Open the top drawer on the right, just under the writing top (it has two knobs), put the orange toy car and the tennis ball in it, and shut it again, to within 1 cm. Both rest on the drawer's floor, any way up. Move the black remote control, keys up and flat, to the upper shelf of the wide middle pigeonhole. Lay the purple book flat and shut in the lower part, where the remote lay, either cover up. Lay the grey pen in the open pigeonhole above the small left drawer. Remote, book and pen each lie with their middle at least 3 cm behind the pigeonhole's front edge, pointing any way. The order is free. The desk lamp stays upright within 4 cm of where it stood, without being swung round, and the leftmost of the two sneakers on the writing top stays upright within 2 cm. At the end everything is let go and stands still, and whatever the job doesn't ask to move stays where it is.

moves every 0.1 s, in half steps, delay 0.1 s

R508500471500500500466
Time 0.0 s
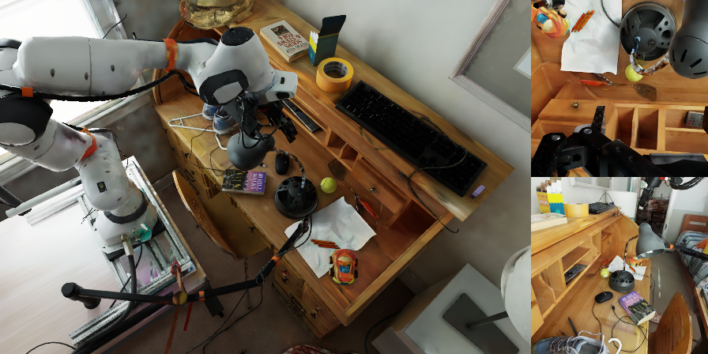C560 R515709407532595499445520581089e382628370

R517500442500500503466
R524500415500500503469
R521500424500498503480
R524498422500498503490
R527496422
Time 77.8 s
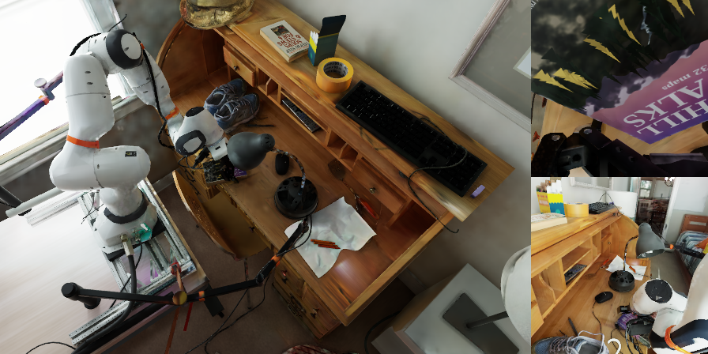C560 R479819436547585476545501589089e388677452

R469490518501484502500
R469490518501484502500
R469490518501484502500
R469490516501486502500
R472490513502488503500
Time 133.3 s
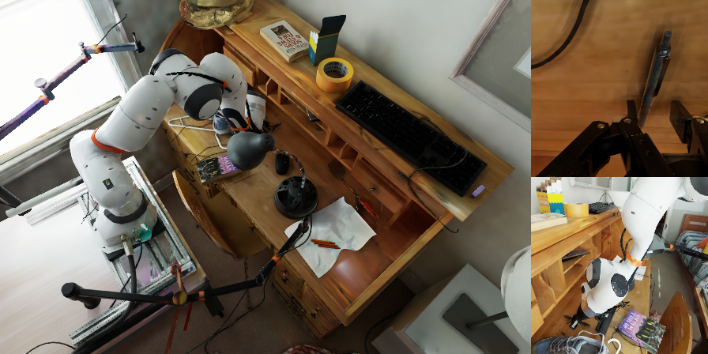C560 R504819497552580529443507582038e448676423

R479462466498504491500
R488462471500504490500
R492462476500504490500
R493462480502504489500
R495464484502504489500
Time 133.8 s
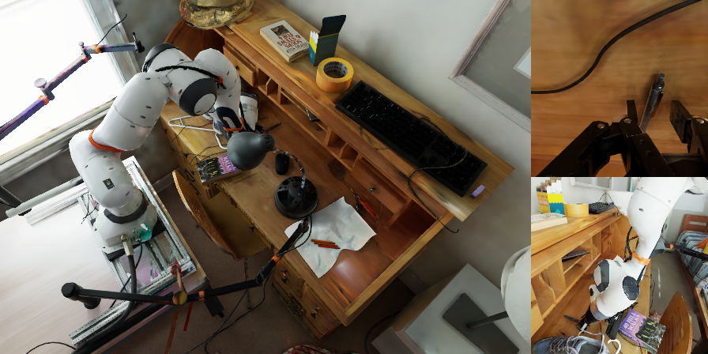C560 R498819492552581527442510581038e446671423

R498464487503504490500
R499464488503504490500
R499464488501504492500
R502464493503504490500
R506464495503504490500
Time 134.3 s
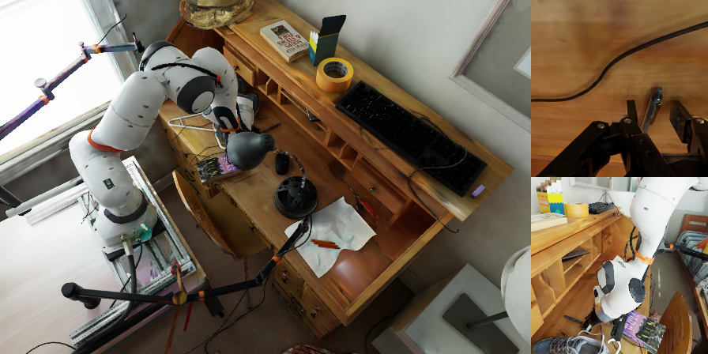C560 R495819489553581526442511581038e445669422

R512464499503504490500
R514464502504504492500
R515464504504504492500
R515464504504504492500
R514466505504504492500
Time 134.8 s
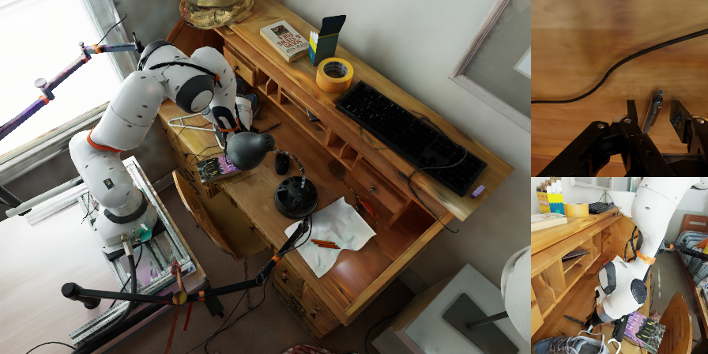C560 R495818489554580526443512582038e444668422

R511472504504502495500
R507482502
R503492500
hold
R502506499
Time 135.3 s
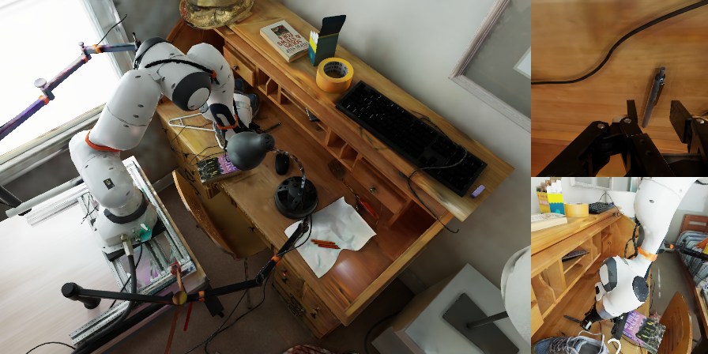C560 R497813489557578527444512582038e442666421

R502506499
R503506500
R503506500
R501506502
R501506502
R500506503
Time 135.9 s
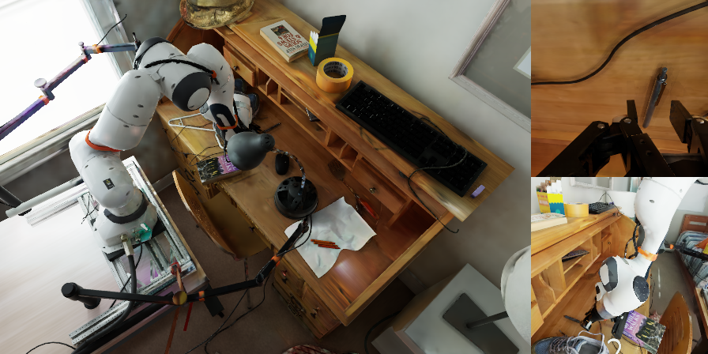C560 R497813489557578527444512582038e443666421

R500506503
R500506503
R498516501
R497522500
R497524500
R500518503
R501516504
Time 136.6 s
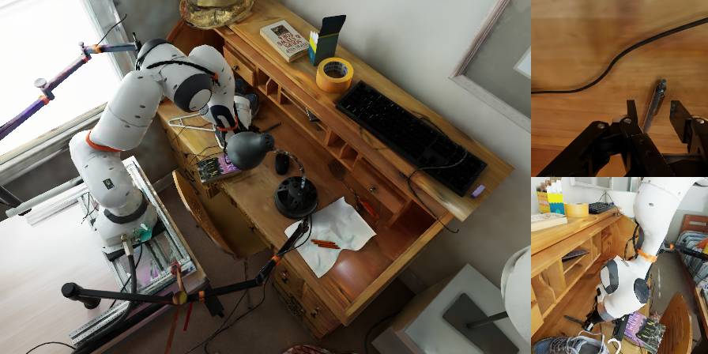C560 R495816488556579526444512582038e443667421

R501516504
R501518504
R500520503
R502516503
R504512505
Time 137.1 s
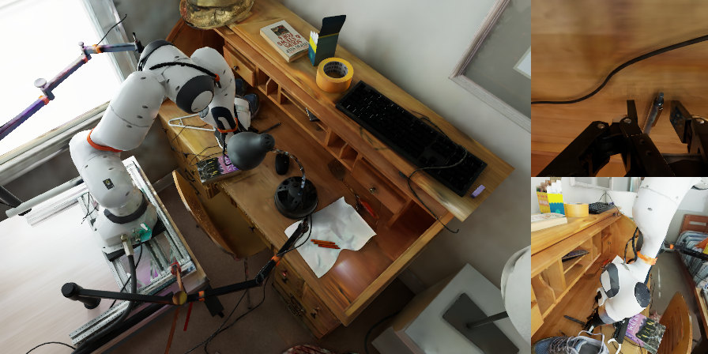C560 R495818488556578527444512582038e444669422

R502512503
R502512503
R501512502
R501512502
R503512500
R502512499
R500512500
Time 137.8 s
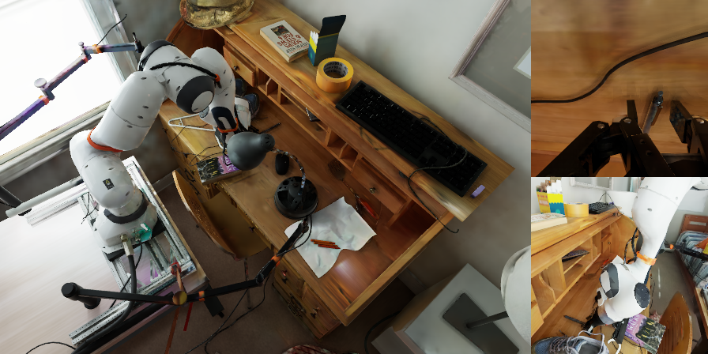C560 R495818489556578527444512582038e444669422

R499512498
R498512497
R498512497
R498512497
R498512497
R498512497498502501462
R496512495498502501462
R498512494497502500466
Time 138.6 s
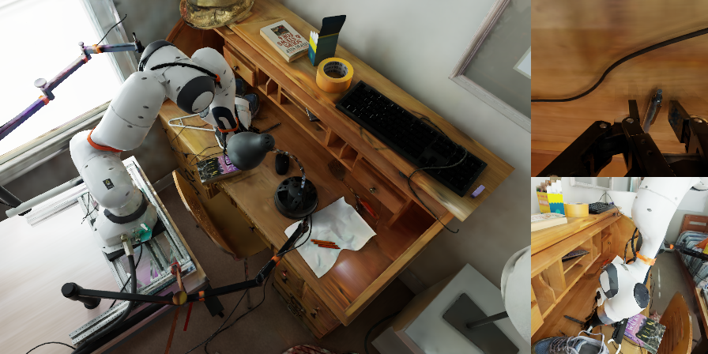C560 R495818490556578528444511582024e444669422

R500510490497502500476
R502508486497502500486
R501508484496502501491
R501508484496502501492
R501508484496502501492
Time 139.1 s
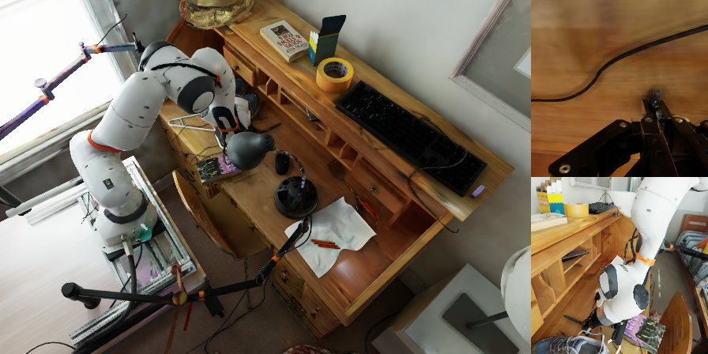C560 R495819491557578528444511582009e444668422

R501508484
R501508484
R501508484
R501508484
R494476475494504499492
R486444465493506498492
R479412456492506496492
R476380451491506492492
R483388460493504490492
R487408470494502492492
R489434476495500494492
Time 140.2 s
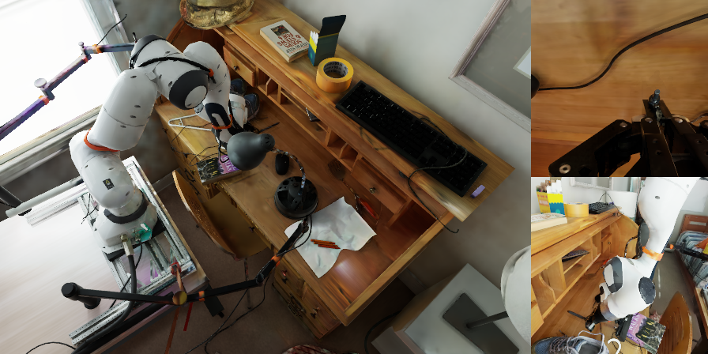C560 R493809486558578525447512584008e440662420

R492454479494500495492
R492464483494500495492
R495466486495500496492
R497466492
R500468497
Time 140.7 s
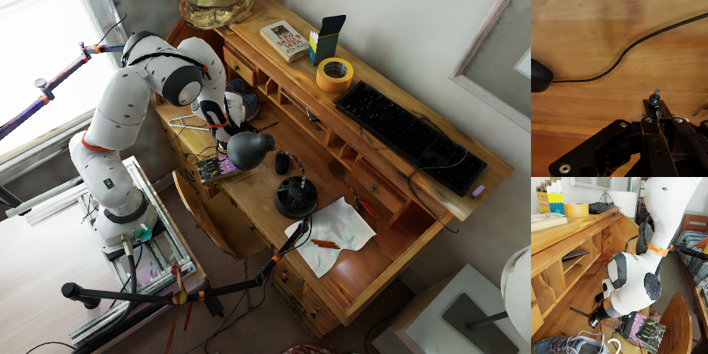C560 R492806484559578523447515584008e438658418

R502478499
R500490500
hold
R500508500
R500508503
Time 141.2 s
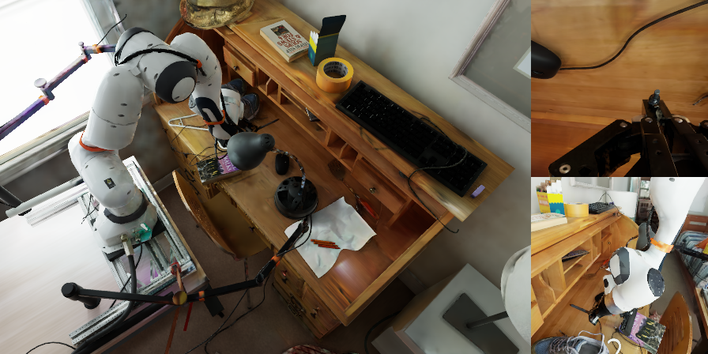C560 R492803483560577523447516584008e435655417

R501508504
R501508504
R501508504
R501508504
R501508504
R501508504
R501506504
R502504506
R501502504
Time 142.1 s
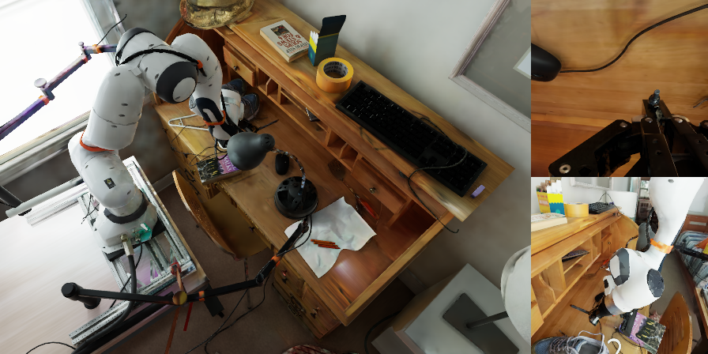C560 R492804483560577523448516584008e435655418

hold
hold
hold
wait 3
R470462510505496496492
R440424523511494494492
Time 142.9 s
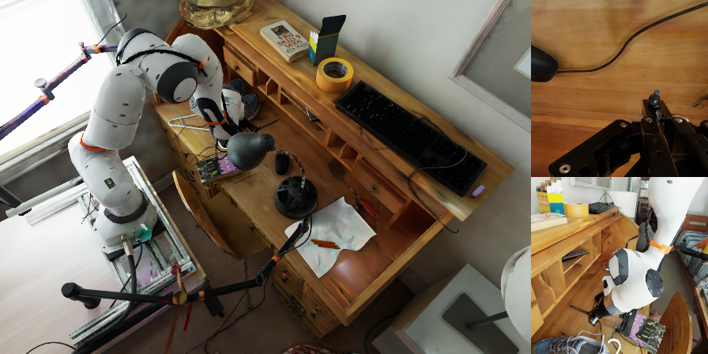C560 R491804484559577523447515583008e434654417

R411388532516490491492
R396360531520490487492
R421384512516494488492
R423380508516496485492
R422378506518496484492
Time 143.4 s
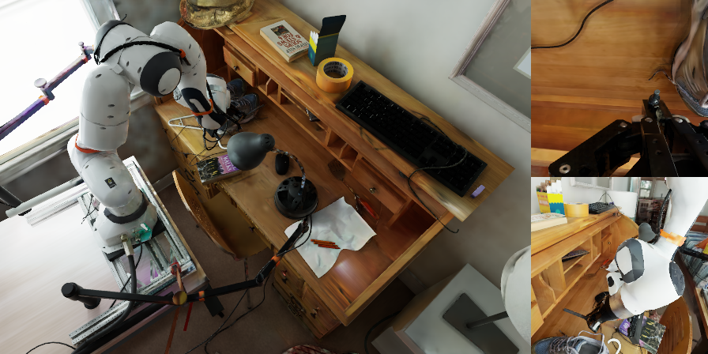C560 R477788493558574534441510580008e424645413

R417368522521496484492
R413358538524494482492
R436360561526494481492
R457368580527494480492
R494402582524496482492
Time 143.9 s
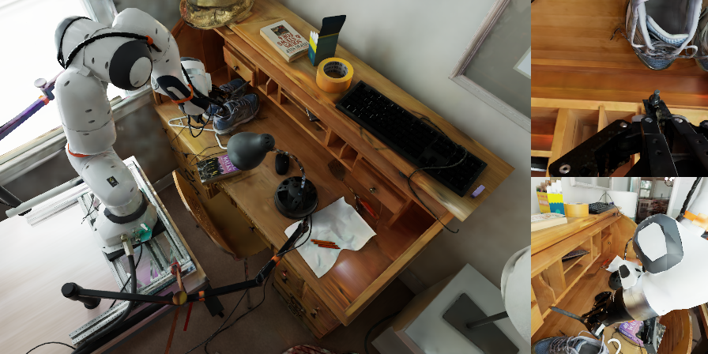C560 R463766505560565547435505576008e412637407

R518434581520498487492
R535460584517500490492
R534478569514500492492
R539492576512498493492
R544498582511496492492
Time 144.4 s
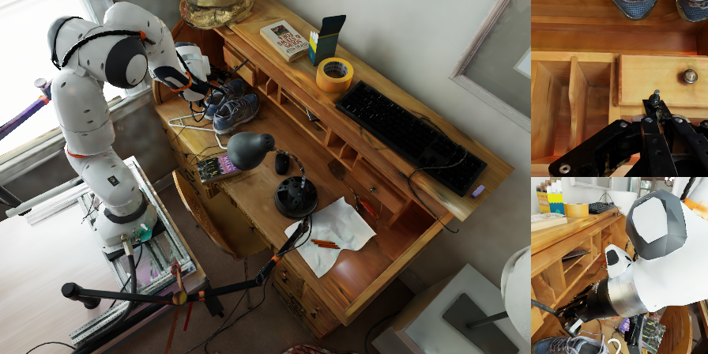C560 R467756517562558553434502575008e411637408

R550496587511496492492
R545498576510498493492
R546502565508498494492
R546504555505498494492
R546502548504498495492
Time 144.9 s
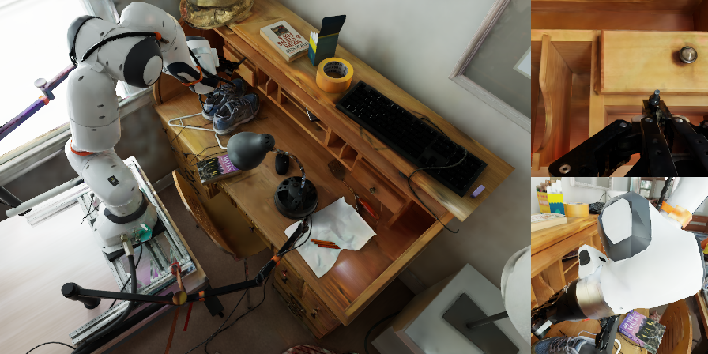C560 R473756529562554556433499574008e417642414

R543502540504498495492
R535502534
R529502528
R524502525
R521502522
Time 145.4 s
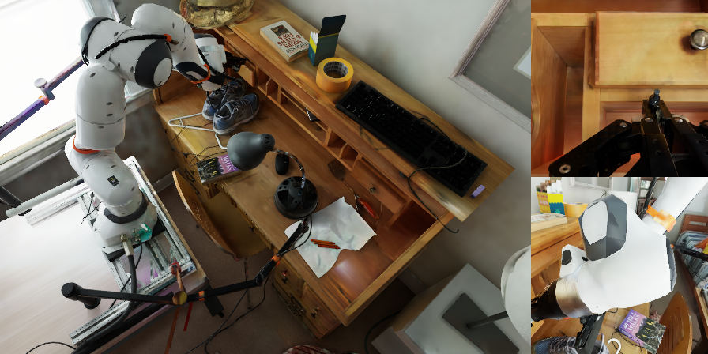C560 R479756535563553557434499575008e421646417

R520502520
R519502518
R516502515
R511502512
R508502507
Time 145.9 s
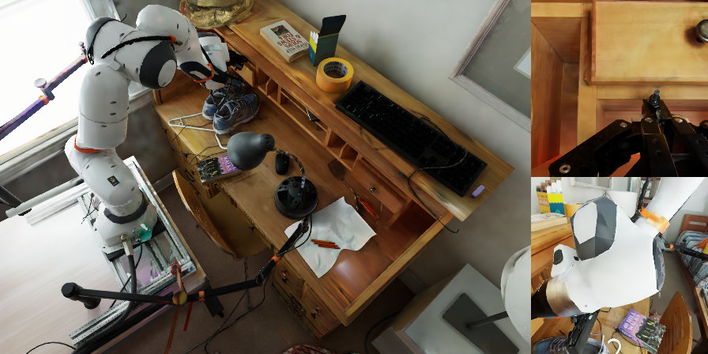C560 R482756537563552557433499575008e423647418

R505500504
R505500504
R504500502
R504500502
hold
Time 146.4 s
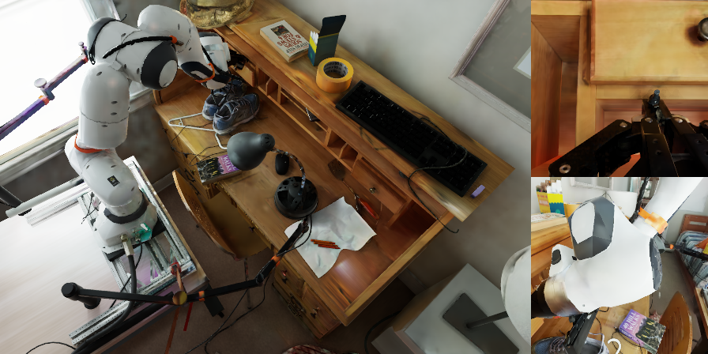C560 R482756538563552557433500574008e423648419

hold
hold
hold
hold
hold
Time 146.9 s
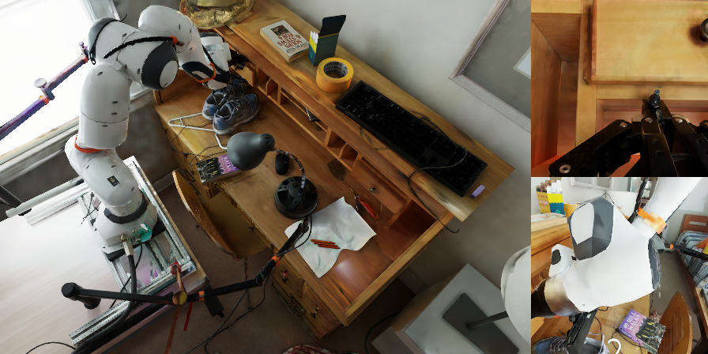C560 R482756538563552558432500574008e423648419

R500500500500500500523
R500500500500500500523
R500500500500500500522
R500500500500500500512
hold
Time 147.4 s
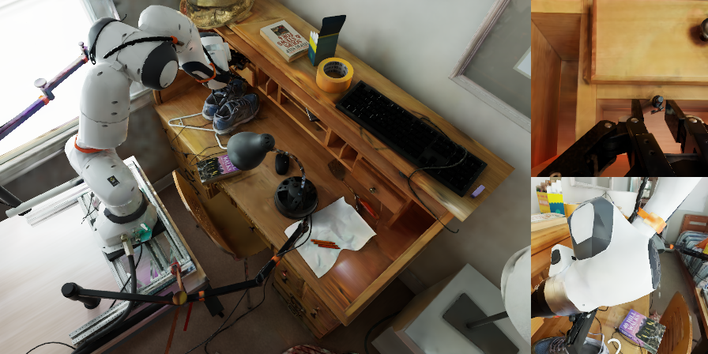C560 R482756538563552558432500574031e423648419

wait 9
R477494480497502500500
R456490461494502499500
R433484440490504497500
R437478440490506497500
R443476420485510494540
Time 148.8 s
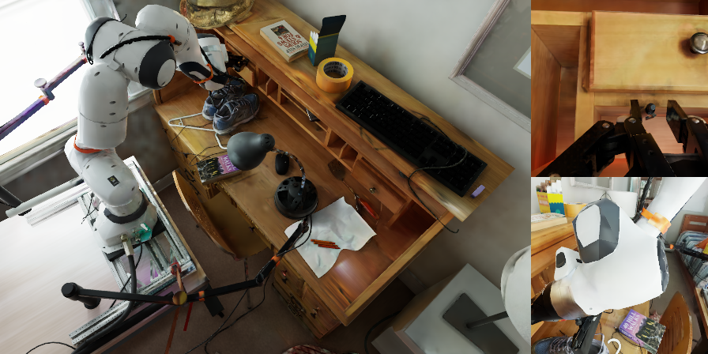C560 R476757535561555557432501573031e421646417

R457480402479512488540
R462488386474516485540
R471490399478514484540
R478494394475514484535
R485500386471516482525
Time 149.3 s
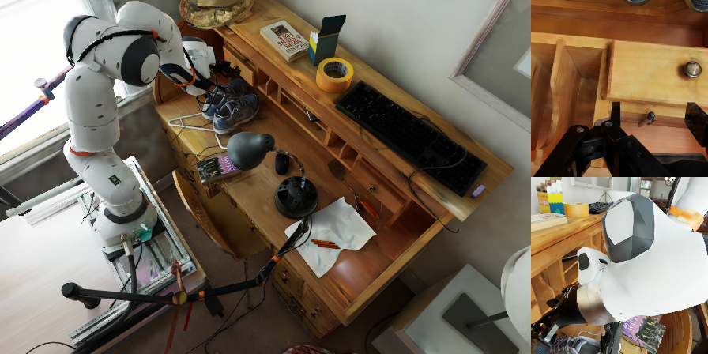C560 R470757523566558548435512575073e414640412

R489504376467518480516
R491498399474514482506
R493500398472514483500
R494502392468516481500
R495506384466518481500
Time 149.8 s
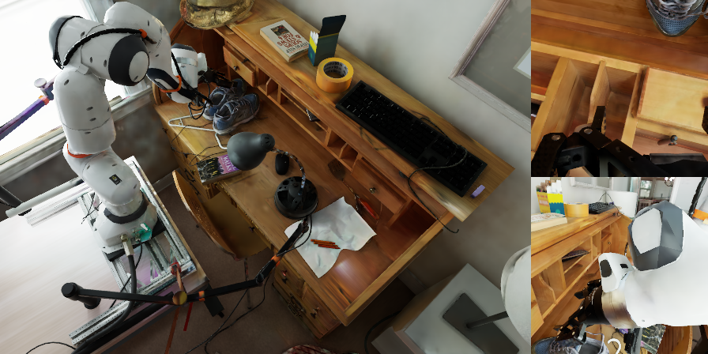C560 R469761508573560534441528576089e409637409

R489510378463518478500
R485512376462518479500
R481512382462516479500
R475514384462516479500
R469516383462516479500
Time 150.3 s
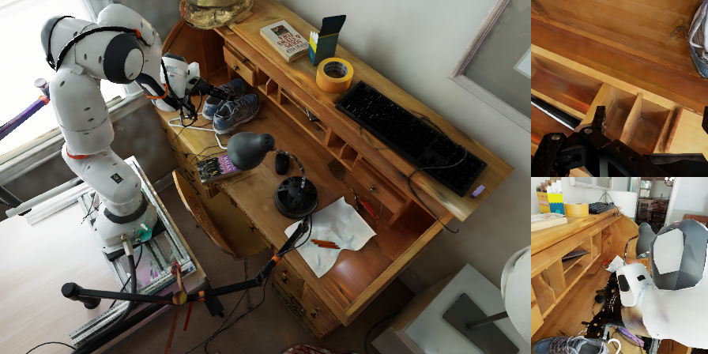C560 R467766491580557516451548573089e406636409

R469516388462516479500
R461522392460516480500
R456528395458518481500
R456532401458518481500
R451536404458518481500
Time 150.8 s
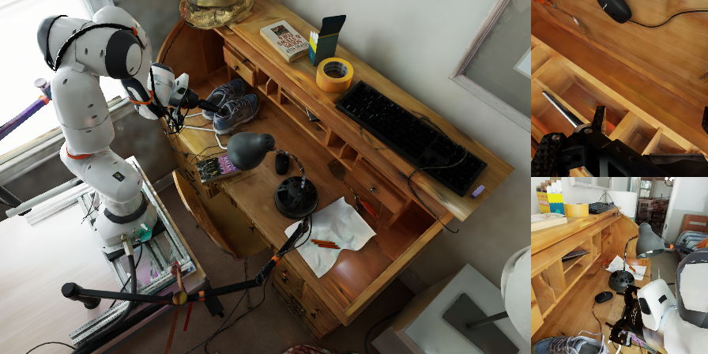C560 R461771476587550499463566565089e405638413

R448538407458516481500
R446538411458516481500
R441538414457516482500
R439540418457518482500
R440536427457518482500
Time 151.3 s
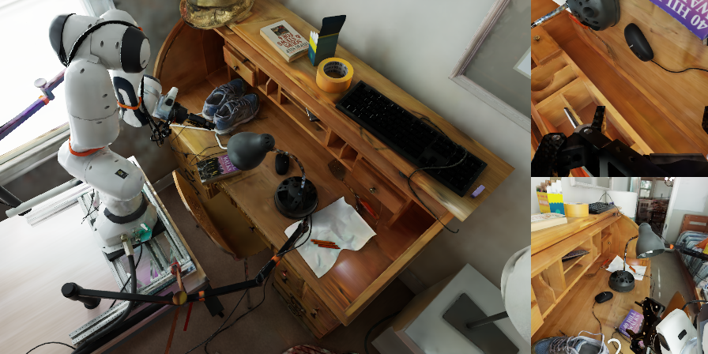C560 R451780462590540483474581552089e405645425

R438540434455518484500
R433544438452520483500
R438540444456518485500
R435544454453520488500
R437542462454520489500
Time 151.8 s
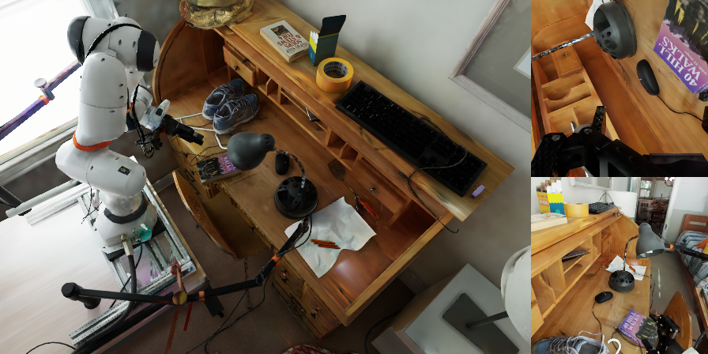C560 R441789454591528468484592535089e405659439

R440536467456520491500
R455522474464516492500
R462514479467514492500
R466508481470514493500
R467504482472514493500
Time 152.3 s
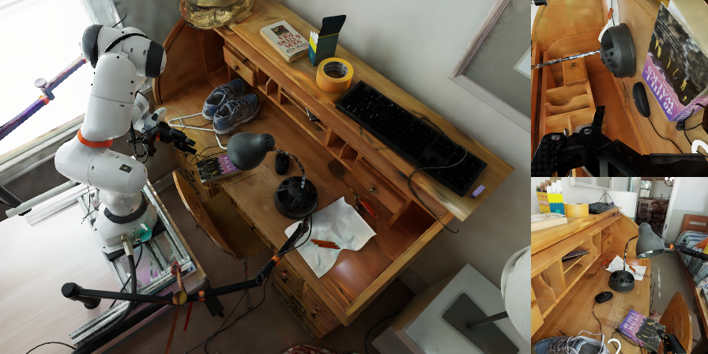C560 R433798452589521458487597521089e404673449

R470500483472512493500
R472496483475510494500
R474494482477510492500
R476492481478510494500
R477490482478510494500
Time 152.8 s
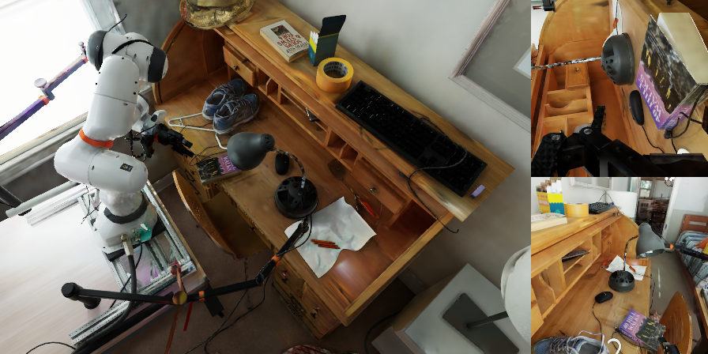C560 R430802452587517454489598514089e402680452

R477488482478510494500e472526513
R480484483481508494500e474518509
R484480482484506495500
R487476482485504494500
R488474481485506494500
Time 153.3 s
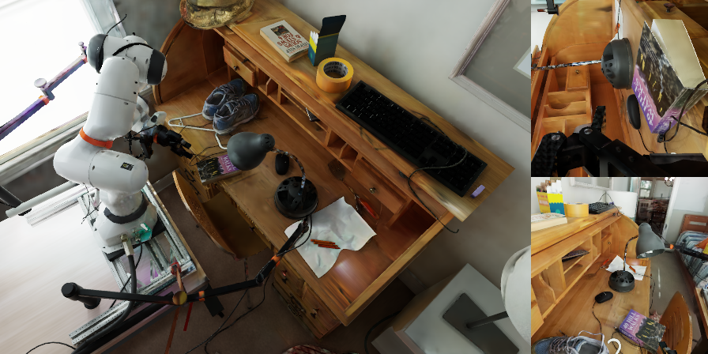C560 R428804452586515452489599511089e401684454

R488472481486506495500
R488472481486506495500
R489478486489504496500
R494486492493502498500
R498492497
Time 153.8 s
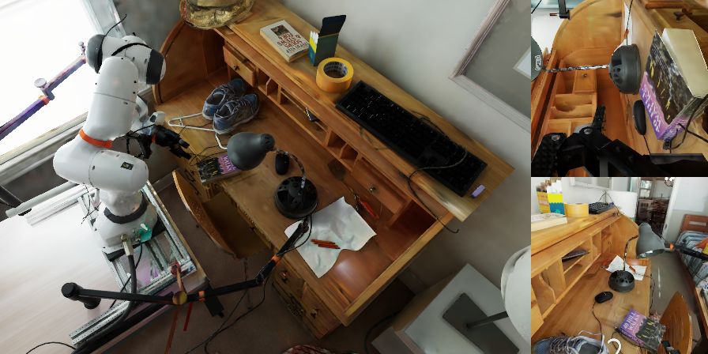C560 R427801450586510449492599505089e400684454

R500496497
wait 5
R499484498
R498468497
R510468470500502500500
R520472443
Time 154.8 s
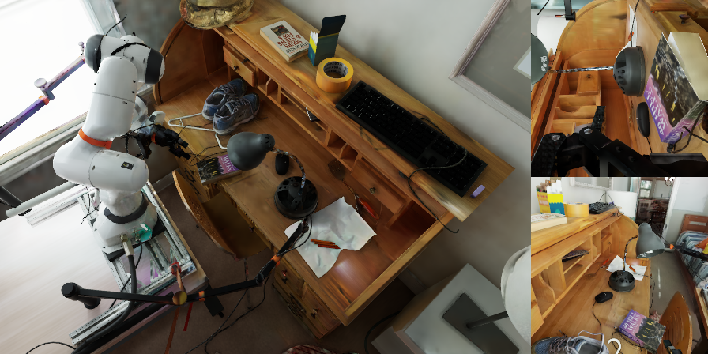C560 R427799449585509448493600504089e399683454

R521480444
R518488457
R511494474506500501500
R505518486508500501500
R502538493510500503500
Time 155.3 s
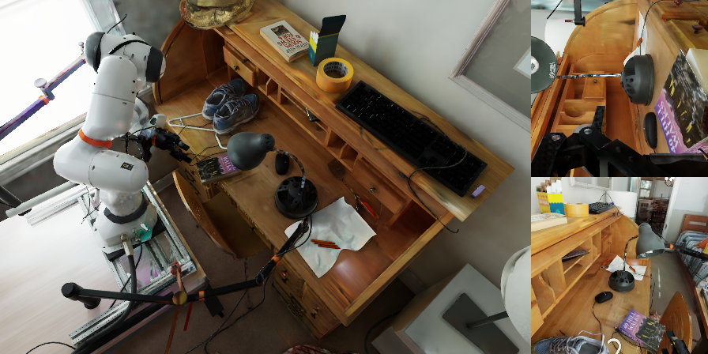C560 R429796443585506448493600501089e401681453

R502552493508500501500
R504560495506500501500
R503562498
R502552503
R503548508504496499500
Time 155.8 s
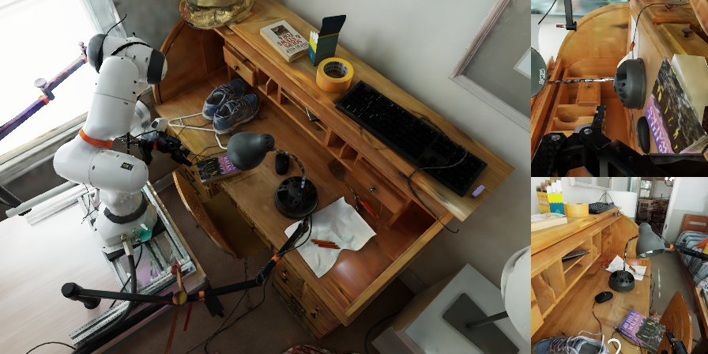C560 R429802441584508446492600502089e401684454

R503544510504496499500
R502544513506494498500
R504544512506494498500
R503544510504494499500
R503544510504494499500
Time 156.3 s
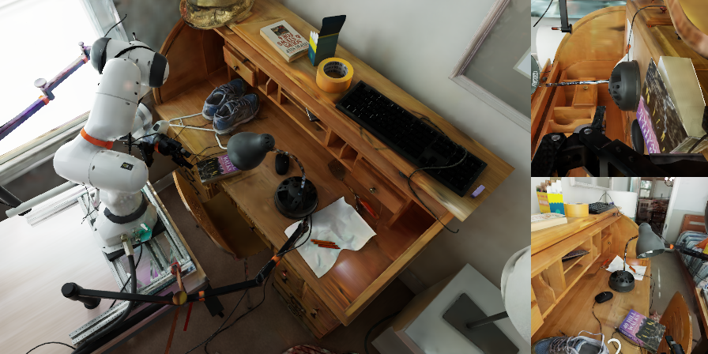C560 R429806441583508445492600503089e401688455

R503538510504494499500e484526509
R504532512504492499500e485520506
R504526512504492499500
R501522512504494499500
R501520512504494499500
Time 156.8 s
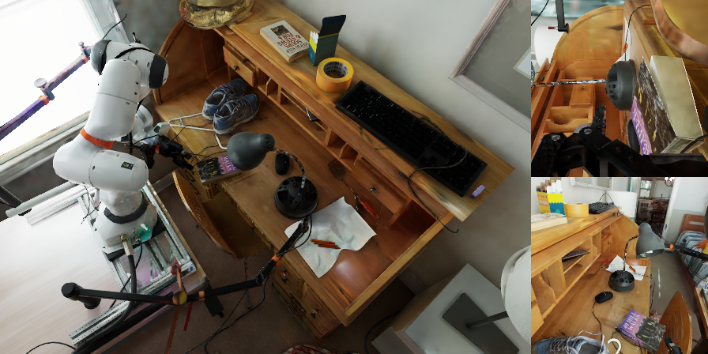C560 R429808441584508446493600503089e400690456

R502520509504494499500
R503518508504494499500
R502514503
R501508502
hold
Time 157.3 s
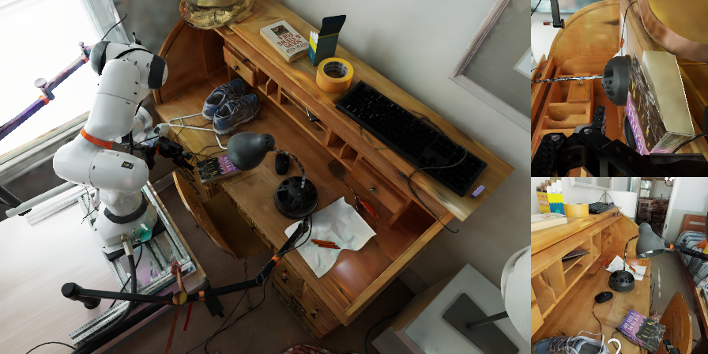C560 R429810442585509448493600504089e399691456

hold
hold
hold
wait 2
R518498494
R537498490
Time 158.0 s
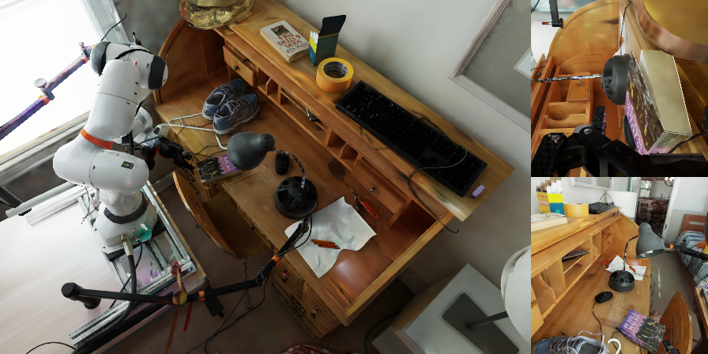C560 R429811442585508448493600505089e400692456

R552498483
R560498477
R545498476
R527494482
R512492489
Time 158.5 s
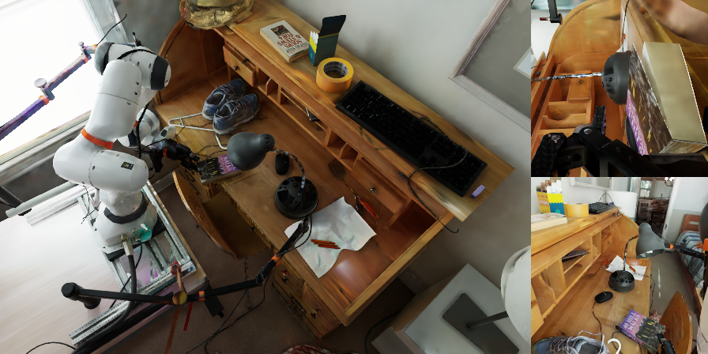C560 R438812440585507448494600505089e402692456

R504490492
R502490493500500503460
R502490493500500503460
R501490494500500503460
R502492496500500503460
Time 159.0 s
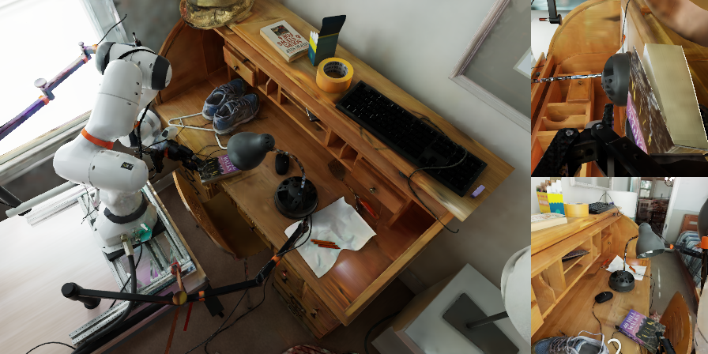C560 R438811440585508449494600505065e403691455

R502494499500500503460
R502496499498500501460
R500498500498500501460
R498500501498500501467
R497500502498500501472
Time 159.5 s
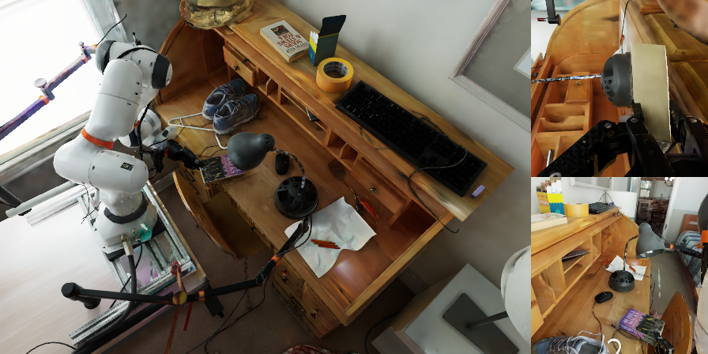C560 R439811439585509448493600505028e404690455

R497498502497500500472
R498498501497500500472
hold
hold
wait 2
R506464501496498495490
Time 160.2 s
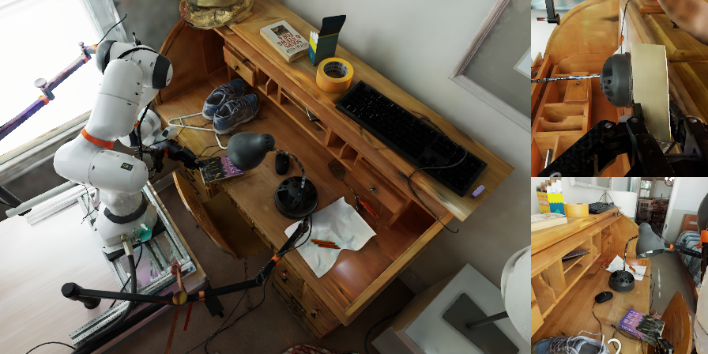C560 R438811439585509448492600504028e404689455

R513428500494498489490
R520396500494496485490
R523376498492496483490
R515404494494498489490
R508436491497500492490
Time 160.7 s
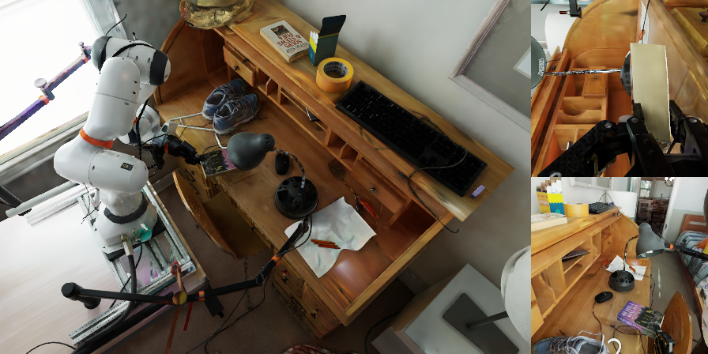C560 R442797441587501451499600500028e403684453

R502466489
R498480487
R496488488
R497488490
R496490491
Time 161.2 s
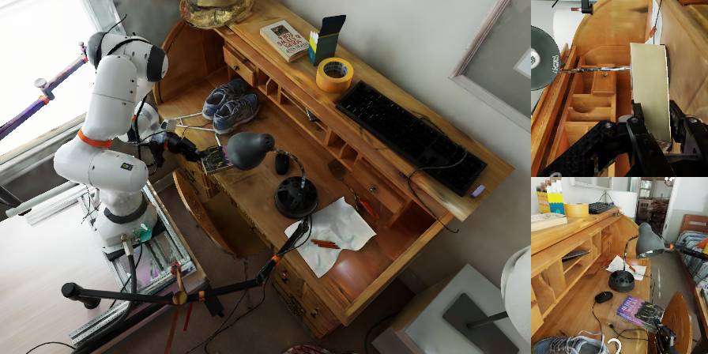C560 R442794440587500451500600499028e403680452

R496492495
R498494497
R499496498
hold
hold
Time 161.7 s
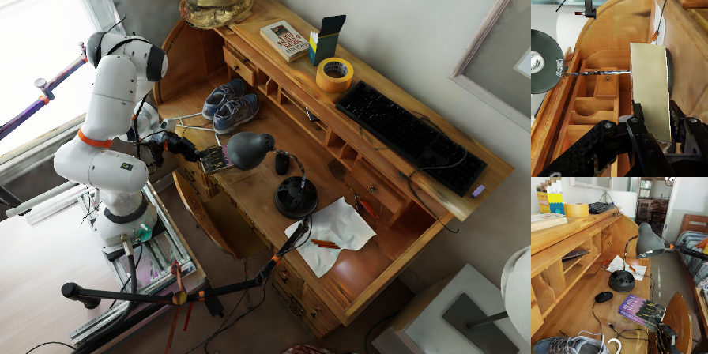C560 R442793439587499450500600499028e403678451

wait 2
R524486512502494499490
R547472522503490500490
R570460533501486502490
R586454541500482503490
R594454542499482506490
R593458540498482507490
